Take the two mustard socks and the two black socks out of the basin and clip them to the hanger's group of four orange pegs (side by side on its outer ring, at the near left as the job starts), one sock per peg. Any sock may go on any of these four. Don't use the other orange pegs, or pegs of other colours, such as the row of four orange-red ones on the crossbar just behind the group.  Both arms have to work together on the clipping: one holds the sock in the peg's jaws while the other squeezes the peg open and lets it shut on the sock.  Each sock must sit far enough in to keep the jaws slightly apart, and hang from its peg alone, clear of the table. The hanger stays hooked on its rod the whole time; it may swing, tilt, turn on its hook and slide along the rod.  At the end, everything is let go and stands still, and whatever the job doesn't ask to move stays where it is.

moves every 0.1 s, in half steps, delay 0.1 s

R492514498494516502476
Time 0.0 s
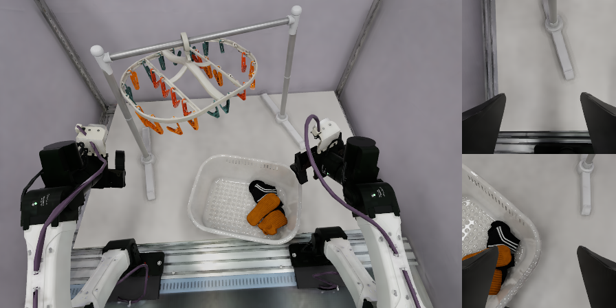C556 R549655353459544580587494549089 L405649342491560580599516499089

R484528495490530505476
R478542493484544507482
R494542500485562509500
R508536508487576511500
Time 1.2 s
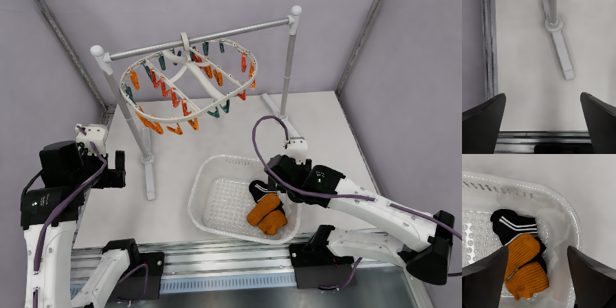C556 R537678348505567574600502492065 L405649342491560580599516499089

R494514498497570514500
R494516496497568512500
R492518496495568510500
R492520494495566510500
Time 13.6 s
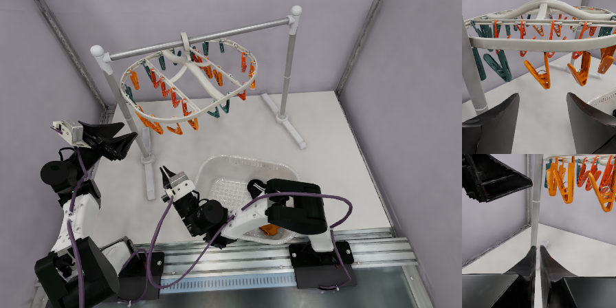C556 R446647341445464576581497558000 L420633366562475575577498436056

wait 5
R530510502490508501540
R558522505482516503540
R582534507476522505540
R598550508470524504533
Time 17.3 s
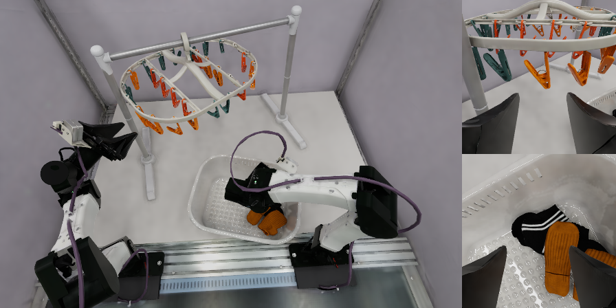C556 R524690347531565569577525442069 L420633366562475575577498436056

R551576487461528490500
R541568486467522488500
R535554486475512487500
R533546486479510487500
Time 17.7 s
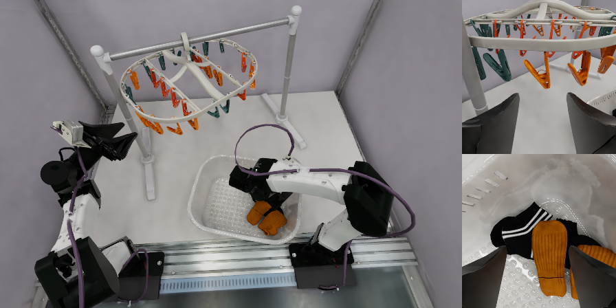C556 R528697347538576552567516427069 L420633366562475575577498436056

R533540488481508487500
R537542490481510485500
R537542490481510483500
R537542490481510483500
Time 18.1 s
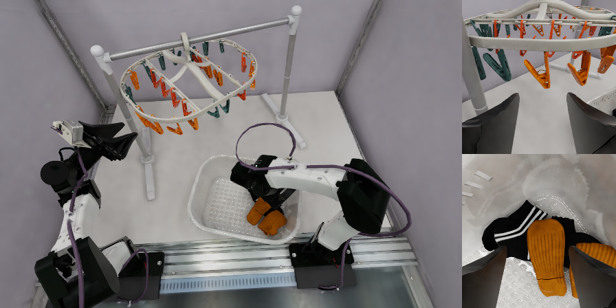C556 R529701347539581545563512423069 L420633366562475575577498436056

R535538488483508485500
R535534490485508485500
R531526490489504485500
R531524490491502483500
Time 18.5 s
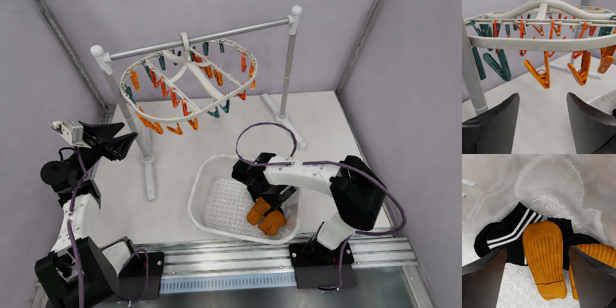C556 R530704347540583538559508420069 L420633366562475575577498436056

R531520490491500483500
R531520490493500482500
R533518490493500482500
R531518490493500482500
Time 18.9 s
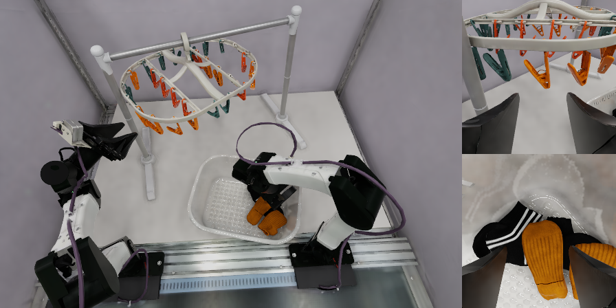C556 R530704347540584537559508420069 L420633366562475575577498436056

R531516490495500484500
R529510492497500486500
R525504491499500488500
R518500497500500492500
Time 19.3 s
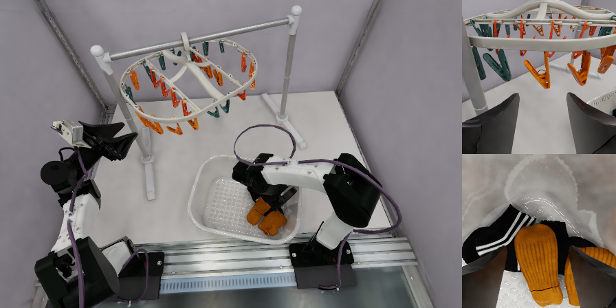C556 R532706346543583535559503419069 L420633366562475575577498436056

R512498501
R506500500
hold
hold
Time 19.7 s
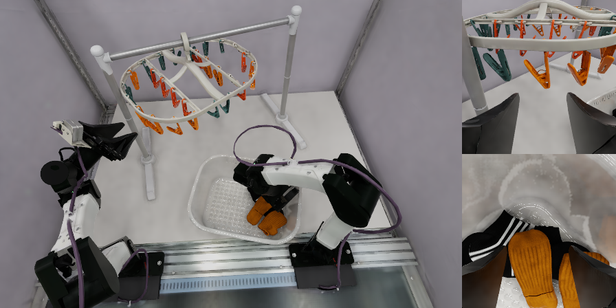C556 R534706346546582535559501419069 L420633366562475575577498436056

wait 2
R494506506502498502500
R491514512504498504500
R487522515506496504500
R485528519506496506500
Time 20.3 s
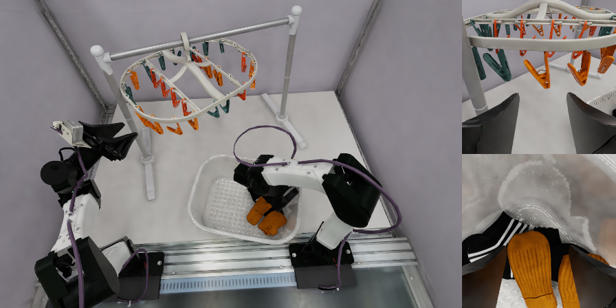C556 R534707346546581535559501420069 L420633366562475575577498436056

R483530519506496506500
R485528517504498506500
R485524515504498506500
R485522513504498504500
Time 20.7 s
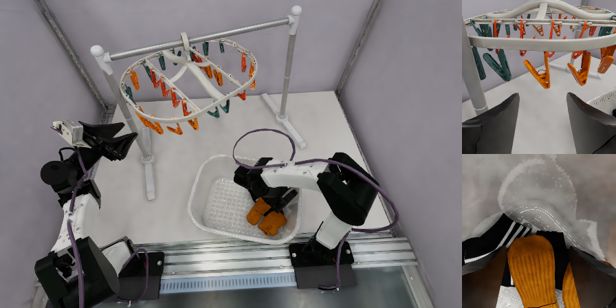C556 R534711347546581536560502420069 L420633366562475575577498436056

R487522511
R487522511
R487520511
R487512511
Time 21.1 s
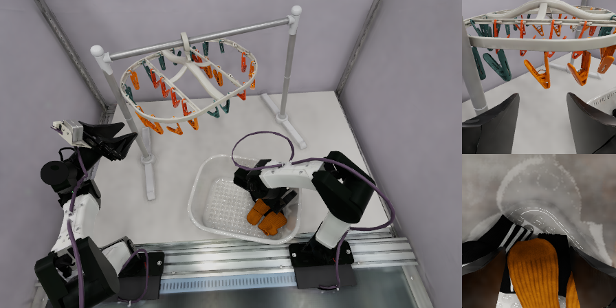C556 R534714347546581537560502420069 L420633366562475575577498436056

R487508509
R488508507
R488508507
R488508507
R488508505
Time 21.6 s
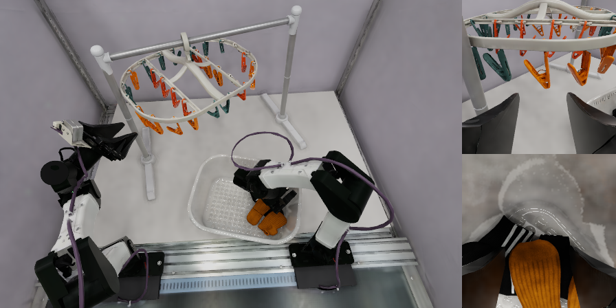C556 R534714348546581537560503420069 L420633366562475575577498436056

R490508505
R492506504
R492506502
R492506502
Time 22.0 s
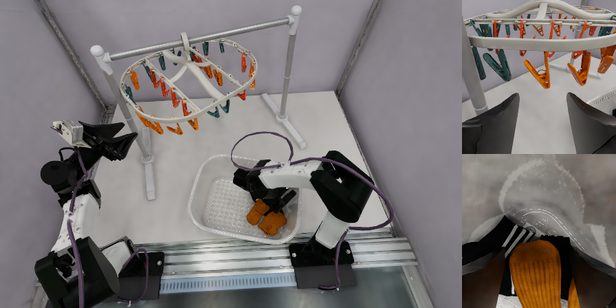C556 R534714348546580538561503421069 L420633366562475575577498436056

R492506502
R492508502500500504493
R492510502500502504493
R492508500498502504460
R496508496496502504460
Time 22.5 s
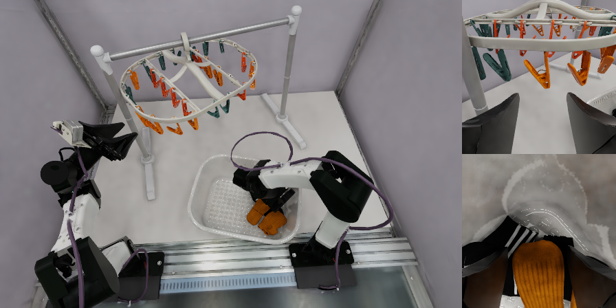C556 R532715350544580540561506421054 L420633366562475575577498436056

R498508492494502504460
R499508490494502502460
R499508490494500502460
R499508490494502502460
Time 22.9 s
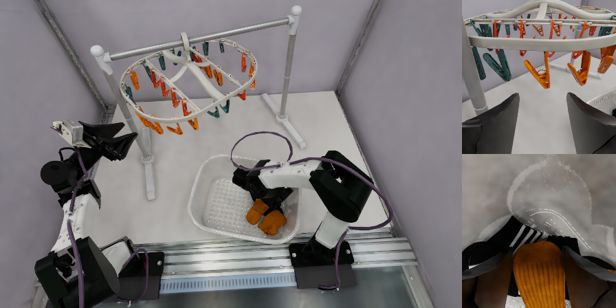C556 R532715350544580540561506421053 L420633366562475575577498436056

R499508490494502502490
R499508490494502502490
R499508490494502502490
R499508490494502502490
R499508490494502502490
R499508490494502502490
R499504490494502502490
R499502490494502502490
R486478497498498502490
R476454507500494500490
R463430514504492500490
R453410521508490498490
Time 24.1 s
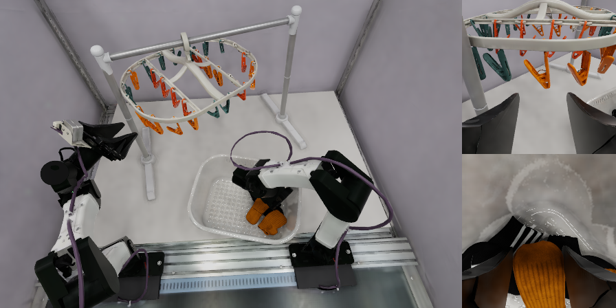C556 R531713351544580541561507421052 L420633366562475575577498436056

R451400515512484497490
R457398508517482491490
R476418501515484489490
R476412497521482489490
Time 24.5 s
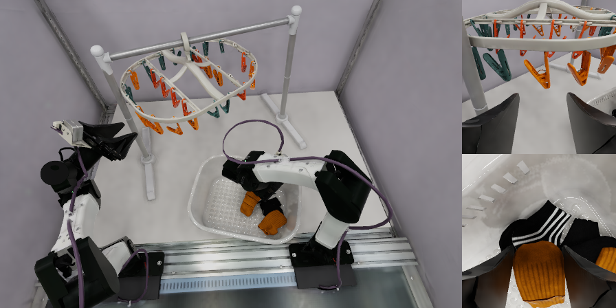C556 R522702354539578548566512426052 L420633366562475575577498436056

R474406495525480489490
R470402496529480492490
R464390496532478494490 L500500502
R466386496534478494490
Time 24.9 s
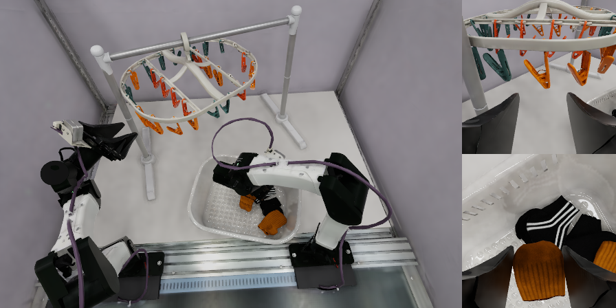C556 R517694353537572559575514435052 L420633366562475575577498436056

R468386496534478496490
R466380496536478496490 L498500502
R468378494538478496490 L498500504
R468378494536478498490
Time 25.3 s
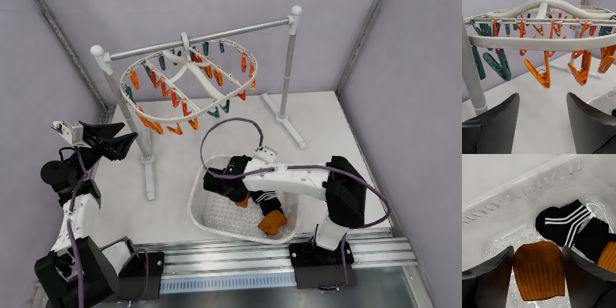C556 R510683352531562572583519447052 L420633367562476575577498436056

R466378494538476496490
R468380494538476496490 L500496500
R470382494536478496490 L500496500
R464384492538474494490 L500496502
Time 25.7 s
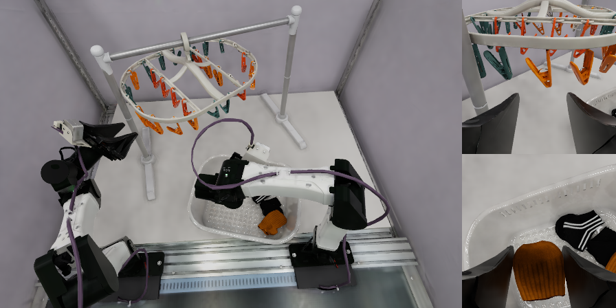C556 R502668350521549585589527463052 L420634367562476575577497436056

R458384494541472492490 L500496502
R464400494537474490490 L500496502
R452406493539472490490 L498496502
R440408495543470492490 L498496502
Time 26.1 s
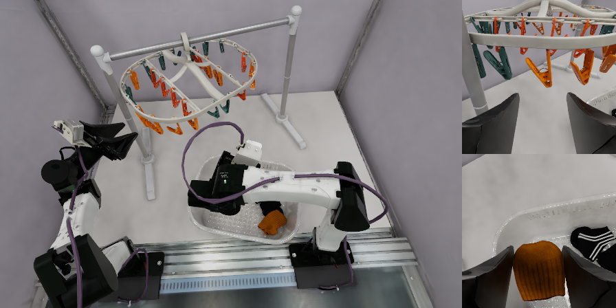C556 R497659349512537592593527477052 L420634367562476575576497436056

R422416494548464495490 L498496504
R414426493550462497490 L498496504
R412432495552462501490 L498496504
R396426496556462505490 L498496504
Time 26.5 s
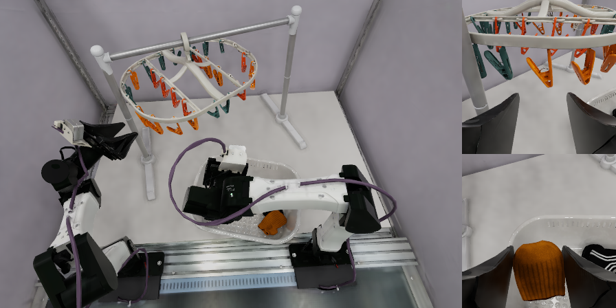C556 R488656348498522598598521497052 L420634368562476575577497436056

R382430491560456505490 L498496502
R375430485566450504490 L498494504
R369428482572444504490 L498494504
R359432480578436500490 L498496504
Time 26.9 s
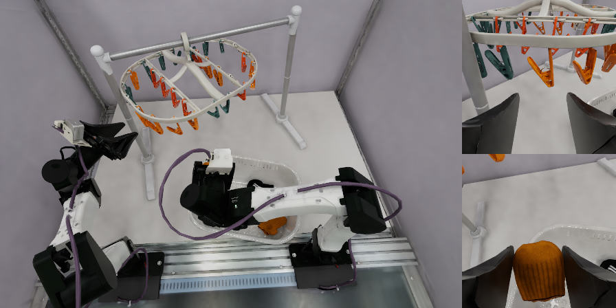C556 R478655349489512599598519508052 L419634368562476575577497436056

R381434479572440502490 L498494502
R383428475576438502490 L498492502
R391418474578440506490 L498492502
R403412472574444510490 L498494502
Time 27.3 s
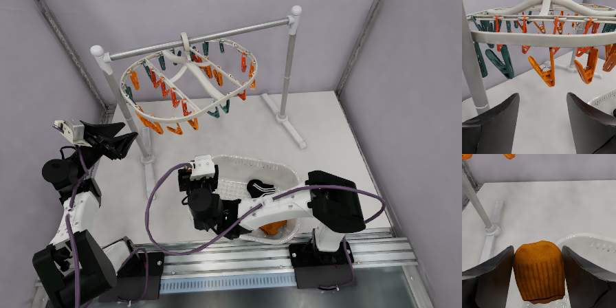C556 R466658349475501597596512525052 L419635368562476575577497436056

R427412474563454514490 L498494502
R441418475551460515490 L498494502
R455420475537468516490 L500494502
R461428480529472516490 L500496502
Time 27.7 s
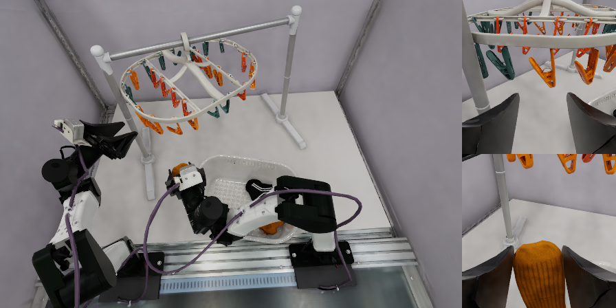C556 R455655347458481588590501544052 L419634368562476575577498436056

R461442484525476513490
R461450486521478511490
R463450488519478511490
R463444486519478513490
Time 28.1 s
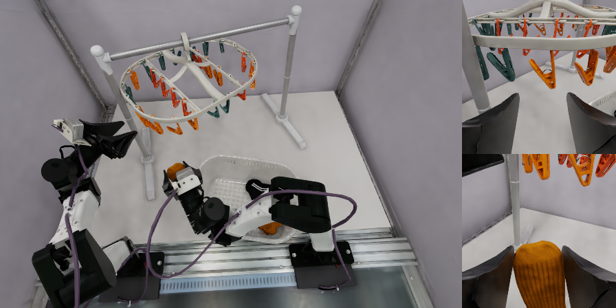C556 R452654346451475584587497550052 L419634368562475574577498436056

R465440488519480515490
R471440488515482515490
R477440489513484517490
R481438489511486517490
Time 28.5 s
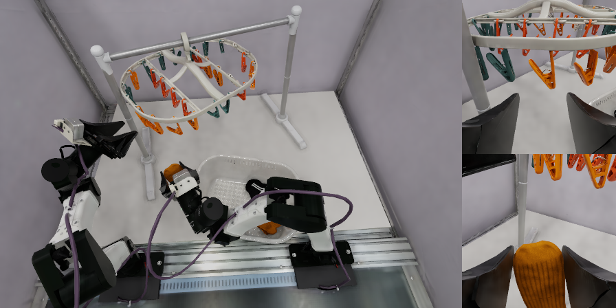C556 R449655346447472580584494553052 L419634368562475574576499436056

R483438489509488517490
R485440489509490517490
R488446491507490514490
R494460492505492510490
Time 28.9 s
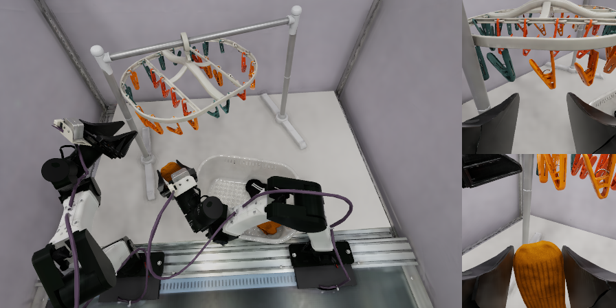C556 R448651346446469578583496555052 L419634369562475575577498436056

R498478494504496506490
R502482498
R504484500
R504488500
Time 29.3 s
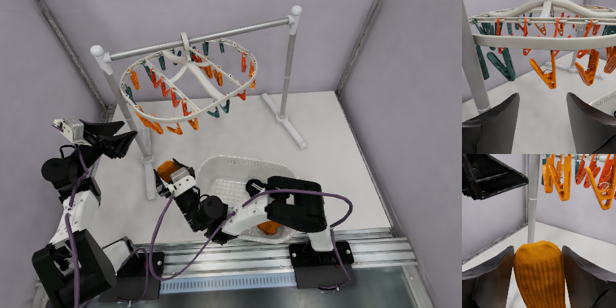C556 R446649345445465576582497558052 L419634369562475575577498436056

R504492500
R504494500
R504496500
hold
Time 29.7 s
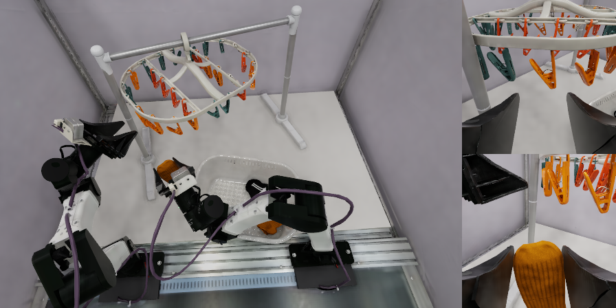C556 R447647345445465576582498558052 L419634369562475575577498436056

hold
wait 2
L507496512500504500500
L515492525500508500500
L522488535500506500500
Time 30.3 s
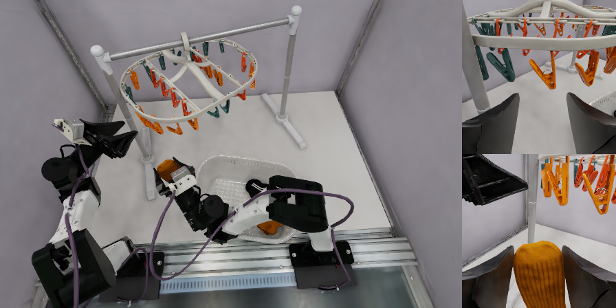C556 R447647345445465576582498558052 L420634369563475574576498435056

L524488537
L517492525
L513494525
L507498524
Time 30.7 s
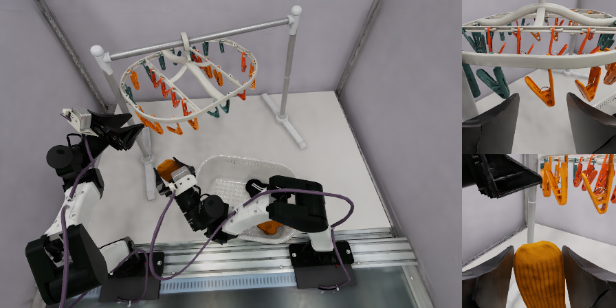C556 R447647345446465576582498557052 L424631374566475571573498432056

L509498525
L505498518
L503498514
L505498514
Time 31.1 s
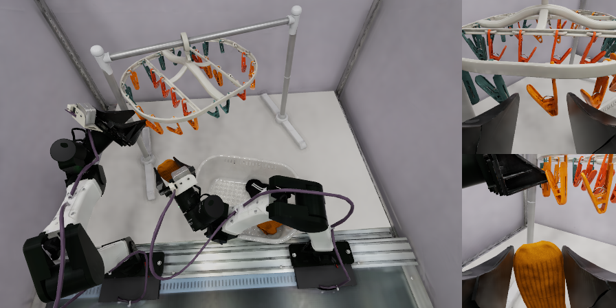C556 R447647345446465576582498557052 L426631377565476572574498433056

L507496514
L509496515
L505498512
L506498508
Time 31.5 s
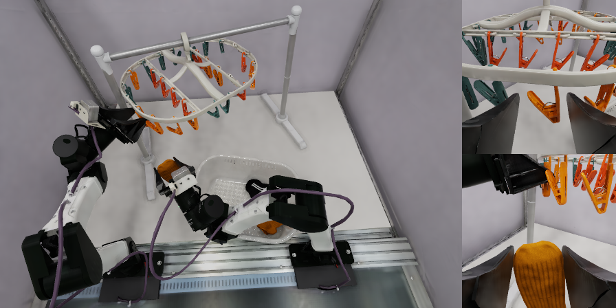C556 R447647345446465576582498557052 L427631379564476573574497433056

L502498504
hold
hold
hold
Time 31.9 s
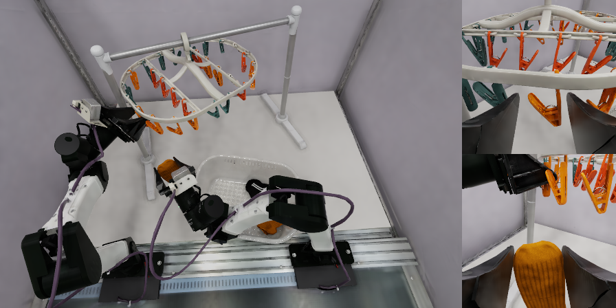C556 R447647345446465576582498557052 L428631380564476573575497434056

L500496500
hold
hold
hold
hold
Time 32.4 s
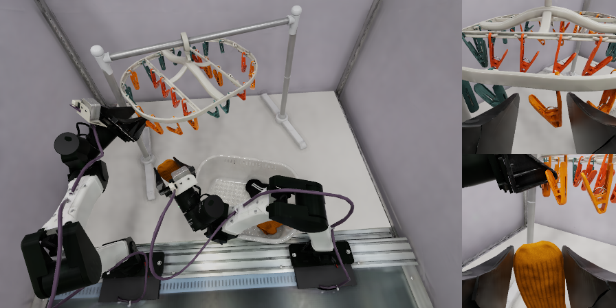C556 R447647345446465576582498557052 L428630380564476573575498434056

hold
L502500498500502502481
L502500496500502502481
L504500496500502500475
L506500494500502500488
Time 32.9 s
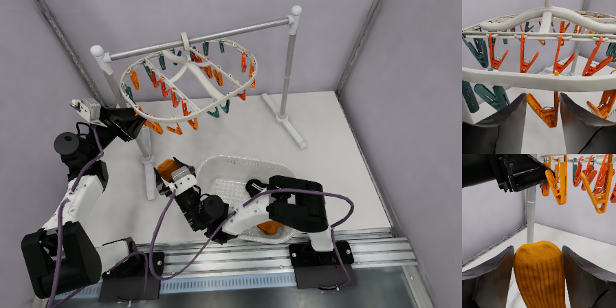C556 R447647345446465576582498557052 L428630380564476573575498434036

R485500523 L508502492500502500476
R467500546 L511502491500502500480
R452500565 L511502491500500500475
R439514579 L509502488500500500484
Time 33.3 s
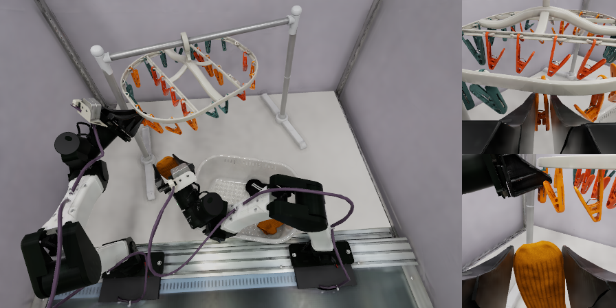C556 R446644348448463577583500556052 L428630380564476573575498433015

R432536574499494490490 L513502485496506506485
R430544564499492486490 L513502481491512510486
R441540545499490488490 L513504481489514509490
R448534539499490490490 L515504479487518511490
